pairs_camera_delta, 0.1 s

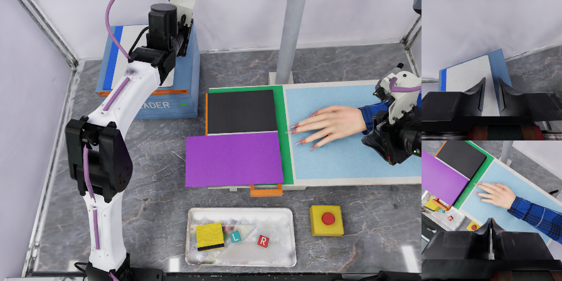R 313 -5 616, -38 -27 88, 82 -55 18, 0. L -98 -289 875, 9 -61 78, 96 27 10, 28. Camera 835, -10 -44 -89

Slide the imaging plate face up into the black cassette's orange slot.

R: position x=+0 y=+0 z=+0 | L: position x=+1 y=+5 z=+9 rotation rx=+0.2 ry=+0.4 rz=-0.2 grip=-1
